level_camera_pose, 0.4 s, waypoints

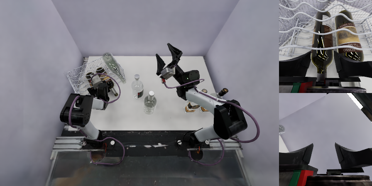R 123 450 507, -71 -50 51, 55 -83 -5, 84. L -313 809 493, -52 35 78, 83 0 56, 83. Camera 853, 0 87 50, 100 0 0
R531612377429450551555417495084 L422702373448535578583500556083

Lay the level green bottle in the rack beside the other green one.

R531612377430450551555417495084 L424705365448542574583506555084
